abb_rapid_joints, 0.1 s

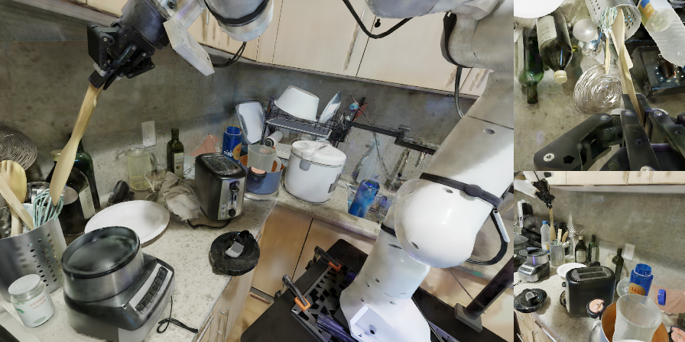R joints 12 -8 24 -112 21 143 -6, 515 429 469, 39 51 -76, -55 80 25, 9. Camera 31 523 523, 59 -69 -42, -70 -69 16
MoveAbsJ [12.3,-8.2,24.1,-112.2,21.2,142.7,-6.1], vmax, fine, tool0;
g_MoveTo 9.0;

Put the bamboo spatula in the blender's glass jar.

MoveAbsJ [8.5,-11.9,20.2,-110.4,20.0,134.5,-4.2], vmax, fine, tool0;
g_MoveTo 0.0;
